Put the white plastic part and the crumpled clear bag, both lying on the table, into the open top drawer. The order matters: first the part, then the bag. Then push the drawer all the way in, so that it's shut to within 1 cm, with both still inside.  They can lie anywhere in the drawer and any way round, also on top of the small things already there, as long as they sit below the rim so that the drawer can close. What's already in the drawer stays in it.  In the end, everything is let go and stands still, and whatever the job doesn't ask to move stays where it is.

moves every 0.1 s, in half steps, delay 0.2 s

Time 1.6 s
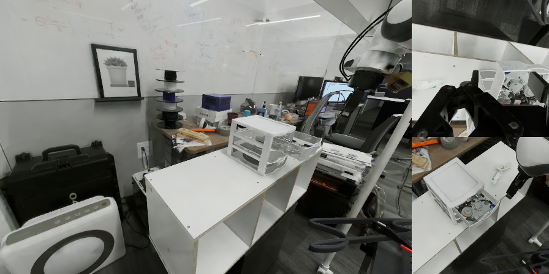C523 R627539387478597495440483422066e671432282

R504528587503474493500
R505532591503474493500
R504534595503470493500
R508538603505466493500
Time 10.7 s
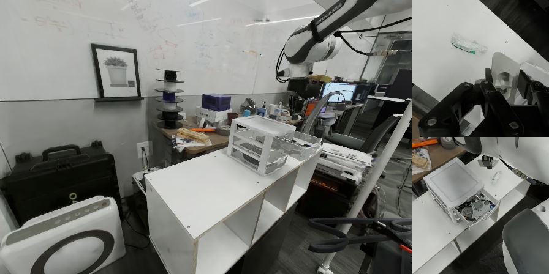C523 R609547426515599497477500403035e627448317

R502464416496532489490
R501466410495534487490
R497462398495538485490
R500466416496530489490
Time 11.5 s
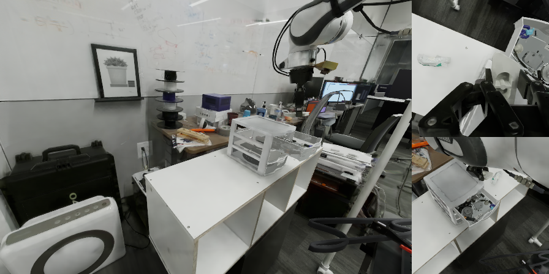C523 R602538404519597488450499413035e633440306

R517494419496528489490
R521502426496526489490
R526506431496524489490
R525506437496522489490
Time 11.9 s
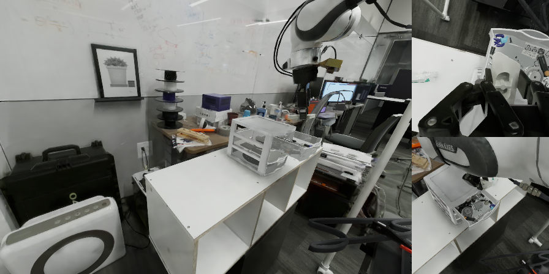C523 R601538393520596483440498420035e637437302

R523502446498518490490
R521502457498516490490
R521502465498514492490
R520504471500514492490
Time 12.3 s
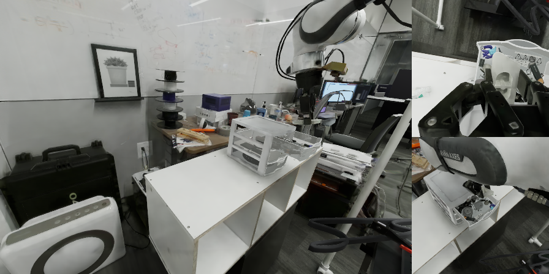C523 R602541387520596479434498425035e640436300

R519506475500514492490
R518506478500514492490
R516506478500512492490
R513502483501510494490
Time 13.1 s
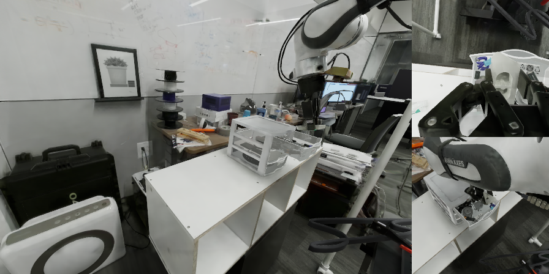C523 R604544382521595476429498429035e641436300

R509494492503506495490
R509494492501504496490
R507494494
R507496496
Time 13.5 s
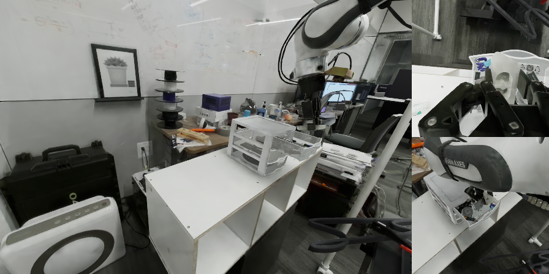C523 R604544382522595476428499431035e641435299

R506498499
R506498499
hold
hold
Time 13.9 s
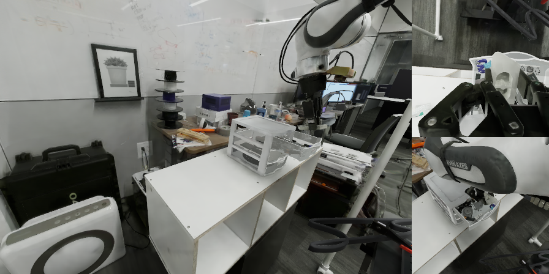C523 R605543381522595477427500432035e642435299

hold
hold
hold
hold
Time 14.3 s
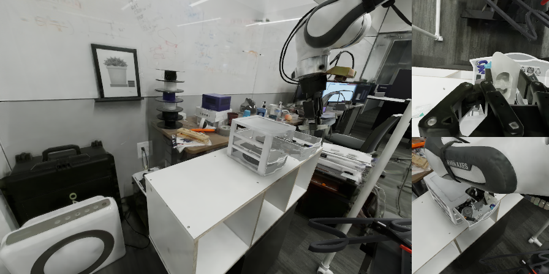C523 R605543381522595476427500432035e642435299

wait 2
R499514504
R497528505
R495544507
R494556509500498502490
R484562520508498510490
R475560528516498519490
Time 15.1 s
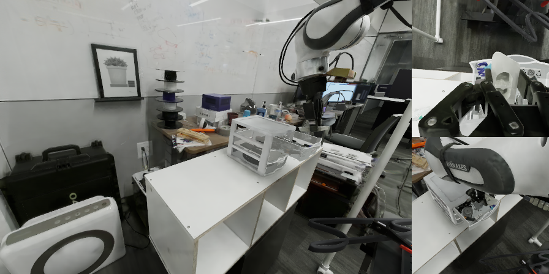C523 R605545381524594475427500432035e641435299

R468552533522498526490
R468542533522498528490
R474528522518500525490
R477520517515500523490
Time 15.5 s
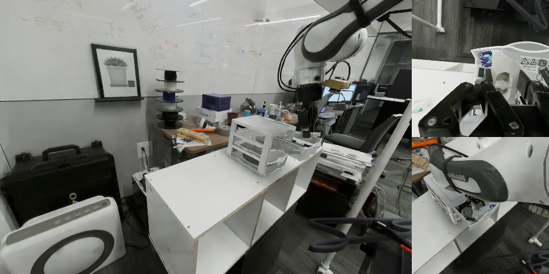C523 R603552385519597484427503431035e640436300

R479514517513500522490
R479514517510500520490
R484512512508500517490
R484512514508498517490
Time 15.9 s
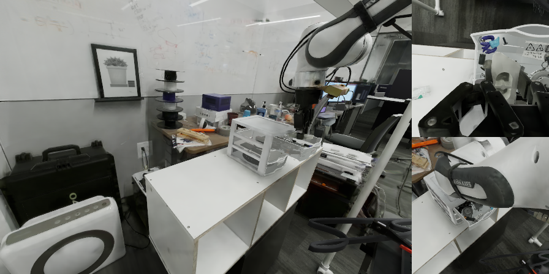C523 R600555388512599491427503431035e641435299

R484512514510498516490
R486512513508498517490
R488512513507498515490
R488512513507498515490
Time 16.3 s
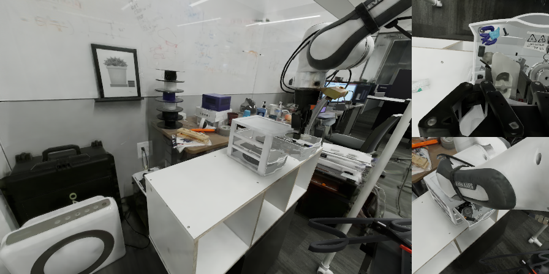C523 R598556390508600495427503432035e642435299

R492510510505498513514
R495508507504498511508
R497506505502498510508
R499506504502498508500
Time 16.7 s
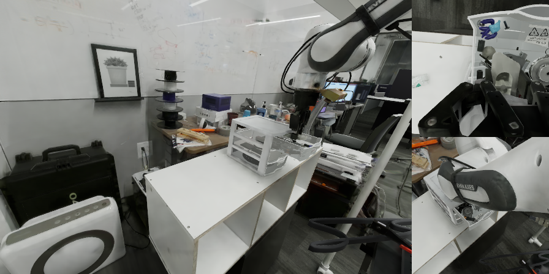C523 R597556391505600498427502432037e642435299

R499506504502498508500
R499506504502498508500
R498506502502500508500
R498504500
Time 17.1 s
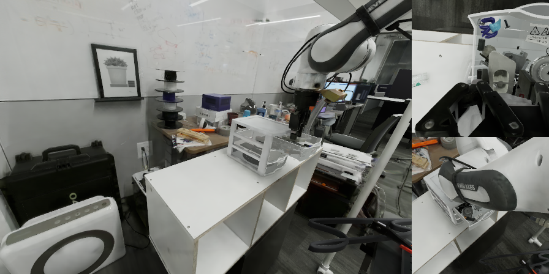C523 R596557392504600498427502431042e642435299

R498502498
R495500497
R496498499
hold
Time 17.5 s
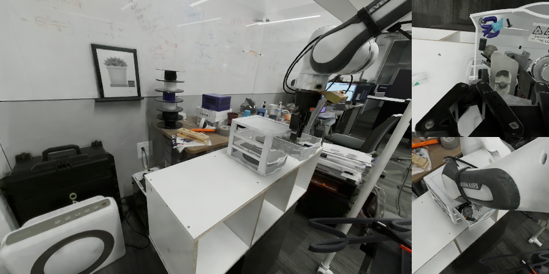C523 R597557392501600499427500431042e643435299

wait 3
R504474499
R505446495
R516422515500514498500
R529406531499530496500
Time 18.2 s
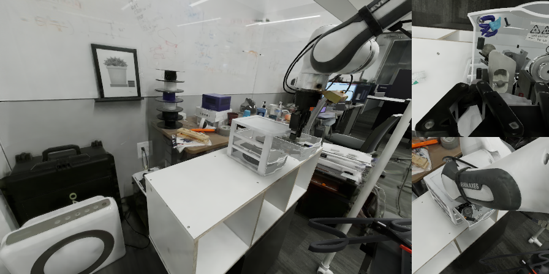C523 R596556392500600499427499431042e644435298

R541420559499542494519
R551440575498548492519
R545466566498540490516
R540490571496540491507
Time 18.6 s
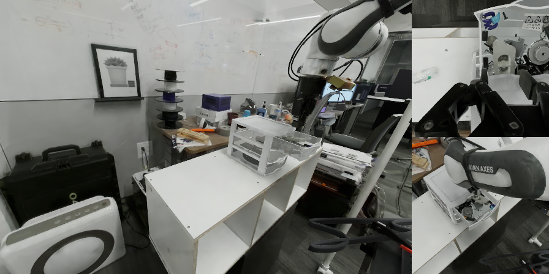C523 R598545396497600500420498441049e649434297

R535508578494544491500
R530514571494538491500
R531524579496540489500
R532532583496542489500
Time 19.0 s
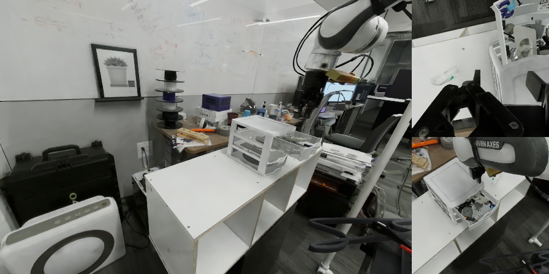C523 R605542406496600501410496457061e647435300

R525528570496538491500
R528538574496540491500
R528544576496542491500
R523540569496538491500
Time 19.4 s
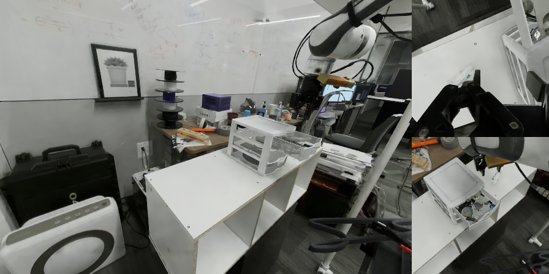C523 R610546415496600501403497474061e639438306

R523548571496540491500
R524556573496542491500
R518550564496536493500
R518560564498538492500
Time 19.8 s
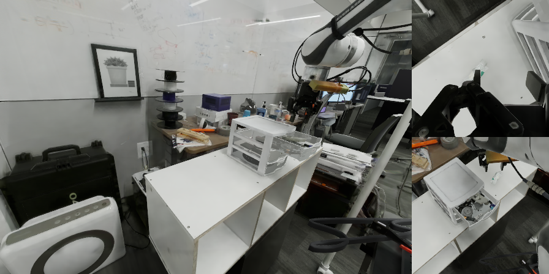C523 R614552424497600500400497493061e633443313

R516566566498542492500
R509558560498538492500
R509566561499538494500
R509574561501540494500
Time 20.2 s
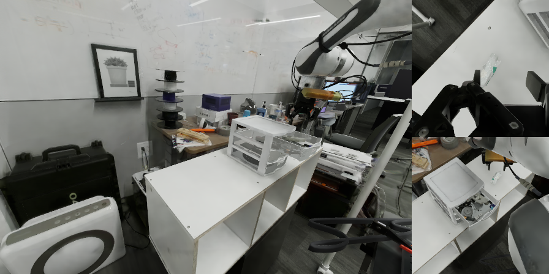C523 R618560431497600499401497511061e629449320

R506566556501536494500
R505566550501534494500
R501560545501532494500
R498554539501528494500
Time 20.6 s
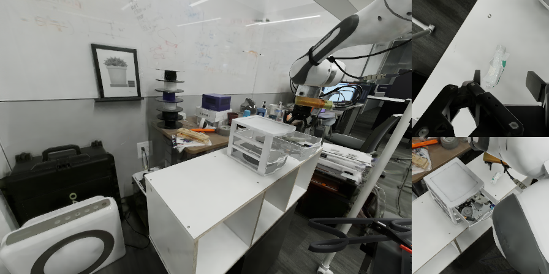C523 R621569436498600500404498529061e625456327

R497546535499524496500
R494536530499518496500
R494530528501516496500
R493526524501514496500
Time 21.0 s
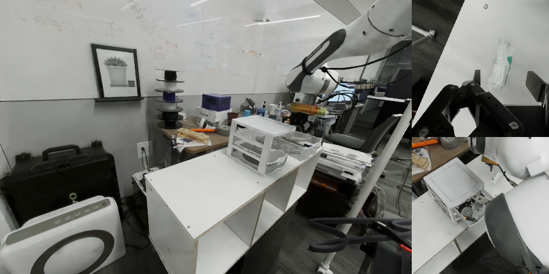C523 R622577440498600499409499541061e623461331

R492524520501514496500
R492526518499514496500
R492526520499514496500
R492526520499512496500
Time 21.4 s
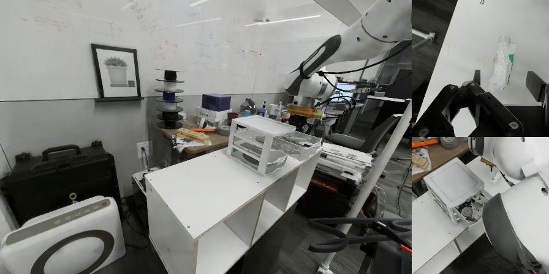C523 R622580441499600500411499546061e622464333

R492520518501510496500
R491516516501506496500
R491510516
R489508515
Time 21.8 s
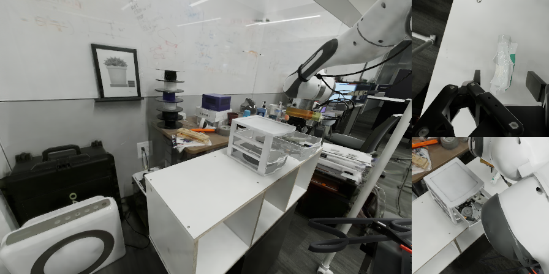C523 R623582441499600499413499549061e622465334

R489506515
R491506514
R492506512
R495506507
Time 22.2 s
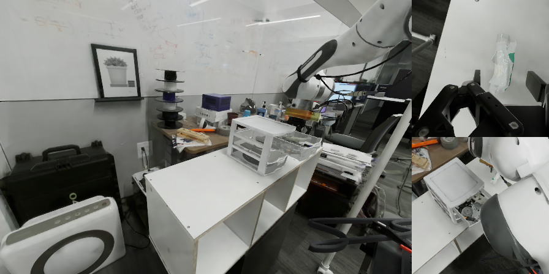C523 R622583442499600500413499550061e622466334

R498504502
hold
R502498498
R503496495
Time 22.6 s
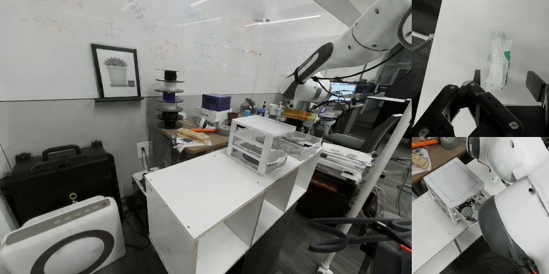C523 R621584444500600501414500551061e621468335

R503496495
R503496495
R503496493
R501496496
R501496496
R501496496
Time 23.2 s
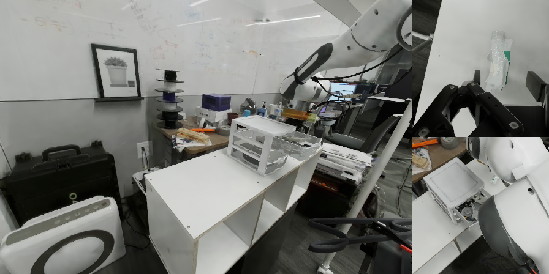C523 R621584444500600500414500551061e621468335

R502496498
R502496498
R502512500500500500494
R500528502500502502494
R501538504
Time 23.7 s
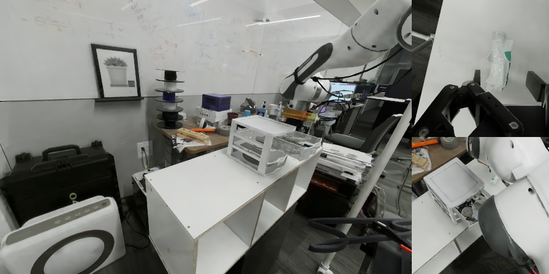C523 R621584444501600500414501551060e621468335

R499546504
R497546507
R496540509
R495534513
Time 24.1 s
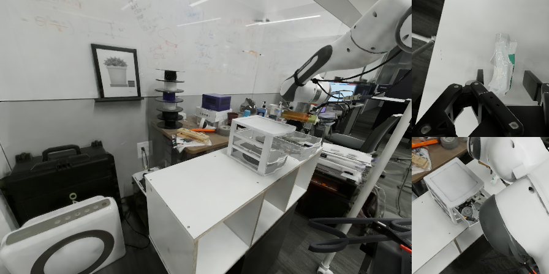C523 R622587443501600498414501551054e621469336

R493528516
R494524518506500501500
R494520518507500503500
R494518518507500503500
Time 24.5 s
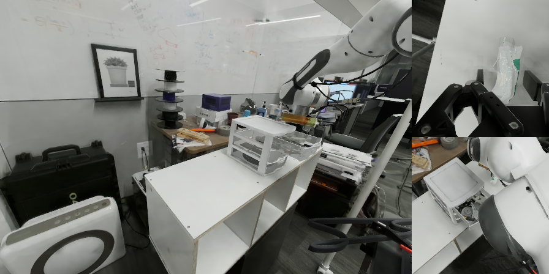C523 R622590442501600497414502551054e621470337

R494516518507500503500
R494516518507500503460
R495514515504500501460
R496512511502500502460
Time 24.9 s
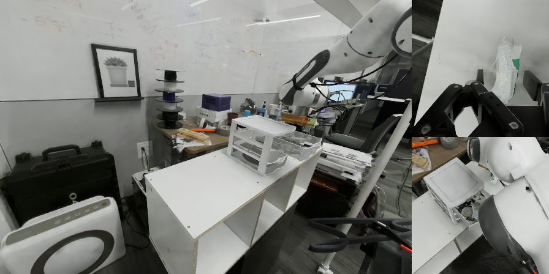C523 R622590442501600498414502552053e621471337

R497506507502498502460
R499502504500498500465
R500500500500498500470
R500500498500498500470
